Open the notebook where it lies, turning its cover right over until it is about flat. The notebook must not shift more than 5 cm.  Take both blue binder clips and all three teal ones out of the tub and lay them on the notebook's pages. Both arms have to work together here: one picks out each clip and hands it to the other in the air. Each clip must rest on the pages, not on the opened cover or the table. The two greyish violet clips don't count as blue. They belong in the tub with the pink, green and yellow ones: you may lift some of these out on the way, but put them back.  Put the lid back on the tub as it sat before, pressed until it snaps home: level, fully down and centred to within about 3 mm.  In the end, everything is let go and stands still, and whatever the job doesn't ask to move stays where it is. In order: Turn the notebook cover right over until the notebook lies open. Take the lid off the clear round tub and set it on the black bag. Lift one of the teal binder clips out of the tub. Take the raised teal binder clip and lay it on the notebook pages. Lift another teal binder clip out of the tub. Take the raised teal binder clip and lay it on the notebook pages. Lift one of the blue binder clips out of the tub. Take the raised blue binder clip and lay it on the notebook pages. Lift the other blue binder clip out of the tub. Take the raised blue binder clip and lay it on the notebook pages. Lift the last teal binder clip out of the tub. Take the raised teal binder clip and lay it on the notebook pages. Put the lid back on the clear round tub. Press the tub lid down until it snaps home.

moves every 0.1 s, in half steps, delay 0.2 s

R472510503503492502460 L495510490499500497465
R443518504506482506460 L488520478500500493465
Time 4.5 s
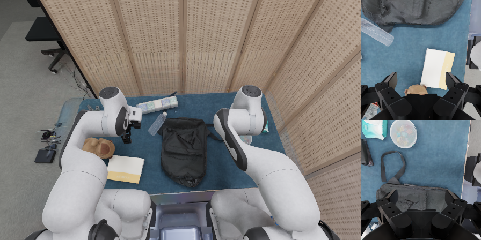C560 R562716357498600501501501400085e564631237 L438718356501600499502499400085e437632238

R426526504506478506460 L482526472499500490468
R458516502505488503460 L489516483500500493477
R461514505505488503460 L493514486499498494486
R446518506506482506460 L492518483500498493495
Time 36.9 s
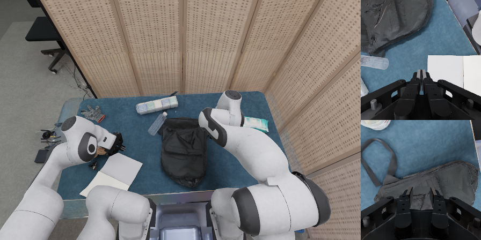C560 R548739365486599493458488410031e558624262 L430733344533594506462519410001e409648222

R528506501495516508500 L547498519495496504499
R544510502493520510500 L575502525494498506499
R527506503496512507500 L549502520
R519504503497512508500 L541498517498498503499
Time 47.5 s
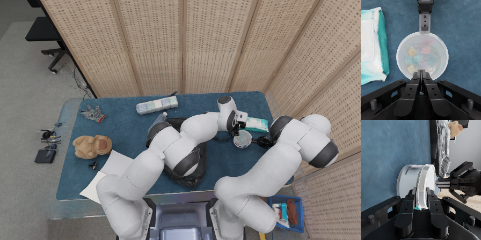C560 R614774372413538531464408513015e607653317 L591772381541590485467499406001e493662315

R499492497498500492490 L504532493
R499490497497500491490 L504532493
R499488497495500490490 L504532493
R501488498495498490490 L504532493
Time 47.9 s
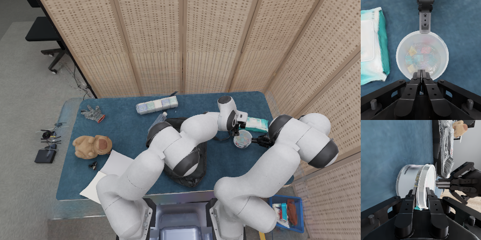C560 R614772372415544531459410515015e604650316 L591772381541590485467499406001e493662315

R498494499497498493490 L502532494
L500530493
L500530493
L500530493
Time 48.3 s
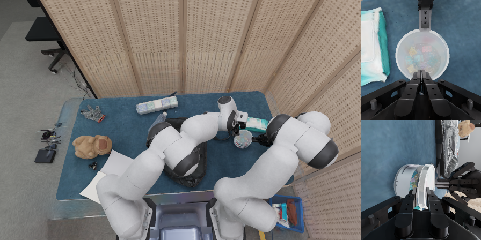C560 R614770372418549529454413516015e601647315 L592772381541590485467500406001e493662314

L500530493
L500530493
L500530493
L500530493
L489502498
L480476501
L471450505
R504472500 L454424513
R504442500 L439420517
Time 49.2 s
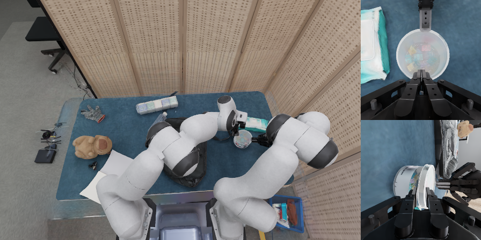C560 R613771371417548529455412516015e600645314 L589767382540590486467500406001e491658314

R486438496 L428446520
R469462492501502503490 L433466519
R459486490 L440478516
R460494496 L440476516
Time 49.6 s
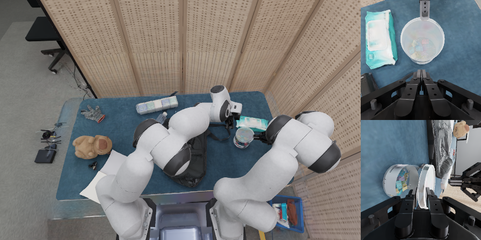C560 R611760371417547529455412516015e596641310 L576754386540590485467500406001e483649311

R456490495502502501490 L434470517
R449496493 L433472516
R451504492501500503490 L432480509
R451502495502500504490 L431484503
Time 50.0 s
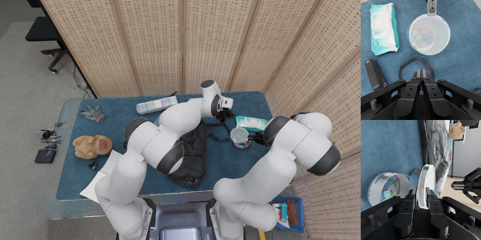C560 R601759369416545529458411516015e593638307 L564749391540590486467500406001e476644310

R450502496 L431484500
R451504492502502501490 L429486495498496492499
R451504492502502501490 L430492486497492486499
R449502493 L428498482498490482499
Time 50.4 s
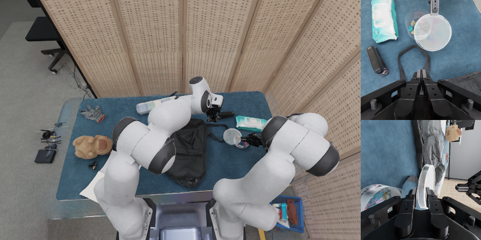C560 R590760367414543529460410514015e590636306 L550745392542590485468500405001e469638308

R451506495501502503490 L434502476498490484499
R448502495502502504490 L439502472499488483499
R449504493 L439508470498488484499
R451504492502502501490 L438508467498490484499
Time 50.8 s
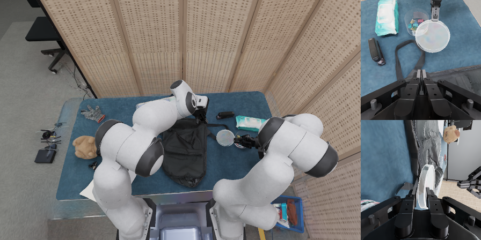C560 R581761366414540530462409514015e587634304 L537745388552584487475501403001e461633304

R449502493501500503490 L439506470498490484499
R451502495 L440506468498490484499
R453506496502502501490 L438508467498490484499
R451506495503502502490 L438508467498490484499
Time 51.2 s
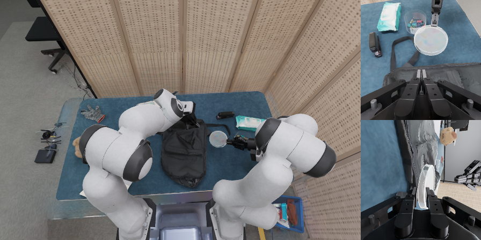C560 R569761364412538530465407513015e584632303 L523747382563577491485501401001e452629298

R449506493 L440506468499490483499
R452510497501502503490 L440506468499490483499
R452514500 L440506468498490484499
R456514498502502501490 L443506470498490484499
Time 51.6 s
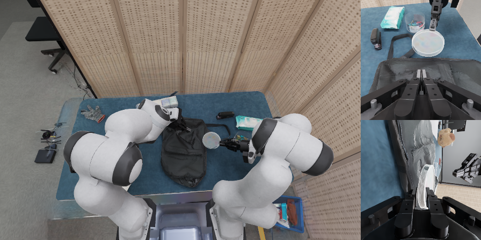C560 R558763362412535531467406512015e581632304 L510749375572569496493501400001e445626293

R474512500 L465500480499494490499
R485514505 L475500484498496492499
R488518507 L478500486497496493499
R484522506 L469504485498494492499
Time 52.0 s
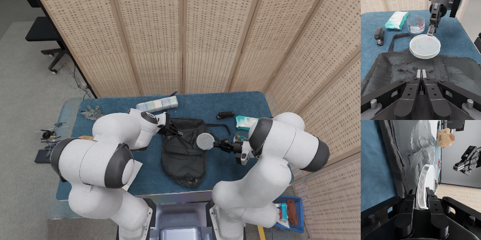C560 R552765362412534531468406512015e580633306 L501749371577563499498501400001e441625290

R486518507 L474502485500496493499
R493512507 L486500489500498496499
R494508506 L488500492500498496499
R493510503 L487498494
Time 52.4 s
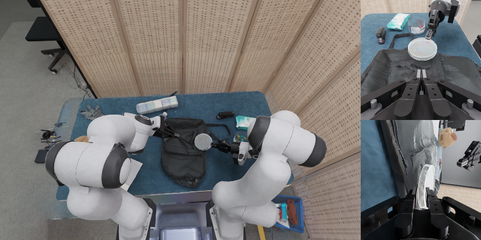C560 R549768363411534531468406512015e580634309 L496750369580560501502500400001e439625289

R492510505 L487500491499498494499
R494510506 L487500491
R494508506 L487500491500498496499
R498506503 L493498496
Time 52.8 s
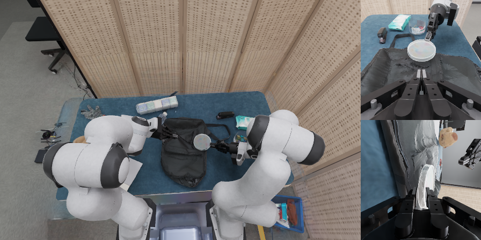C560 R547770363411534531468406512015e580635310 L493751367582558502503499400001e438625288

R501504503 L500498496
hold
hold
hold
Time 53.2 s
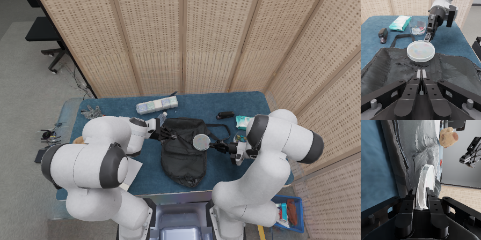C560 R547771363412535531468406512015e580636311 L492751367582557503504500400001e437625288

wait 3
R500506500
R500510500
R500514500
R499514502
R499512502
R500512500
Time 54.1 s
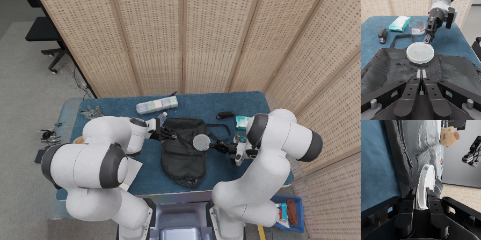C560 R547773363412535532468406512015e581637313 L493751367582557503504499400001e437625288

R500512500
R500512500
R500514500
R500500500
